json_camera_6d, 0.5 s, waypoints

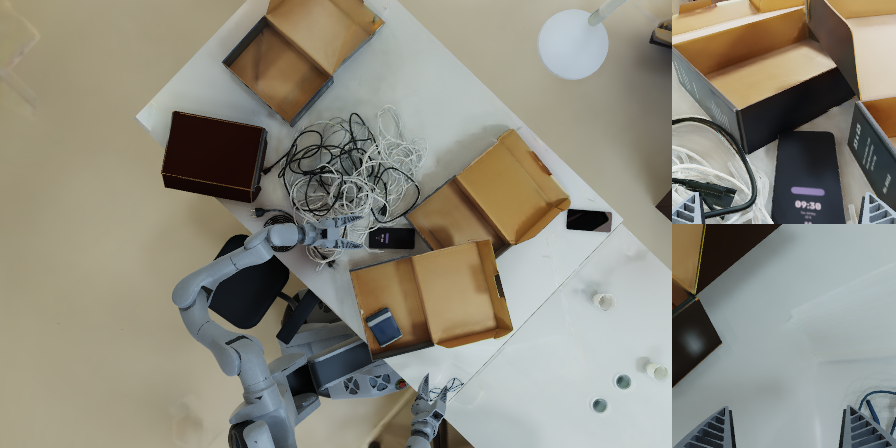R 355 569 1932, 34 -47 81, 83 56 -2, 67. L 85 28 1897, 84 -2 55, 2 100 0, 92. Base. Camera 2033, -2 -1 -100
{"right": {"position": [0.355, 0.569, 1.932], "rotation": [0.449, -0.678, -0.582, 0.827, 0.562, -0.017], "gripper": 0.067}, "left": {"position": [0.085, 0.028, 1.897], "rotation": [0.547, -0.010, -0.837, 0.024, 1.000, 0.003], "gripper": 0.092}, "base": [0.000, 0.000, 0.000]}

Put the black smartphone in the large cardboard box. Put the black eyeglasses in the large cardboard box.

{"right": {"position": [0.401, 0.622, 1.970], "rotation": [0.682, -0.461, -0.568, 0.547, 0.837, -0.023], "gripper": 0.069}, "left": {"position": [0.206, 0.056, 1.975], "rotation": [0.808, 0.032, -0.588, -0.042, 0.999, -0.003], "gripper": 0.094}, "base": [0.000, 0.000, -0.001]}
